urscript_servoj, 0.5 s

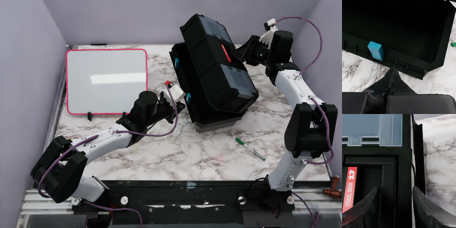R joints -2 104 82 -1 -29 24, 523 -223 222, 82 46 -34, 22 -80 -56, 44. L joints -40 81 42 25 14 3, 308 2 175, 56 -79 -24, -81 -58 1, 0. Camera -157 43 956, 48 0 -88, 0 -100 0
servoj([-0.0383, 1.8191, 1.4348, -0.0106, -0.5124, 0.4267]) # right
rq_move(136) # right
servoj([-0.7054, 1.4201, 0.7355, 0.4433, 0.2456, 0.0520]) # left
rq_move(254) # left

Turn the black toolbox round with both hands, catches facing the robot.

servoj([-0.1996, 1.9492, 1.3510, 0.2814, -0.7998, 0.8677]) # right
rq_move(255) # right
servoj([-0.7125, 1.4337, 0.7447, 0.4477, 0.2406, 0.0472]) # left
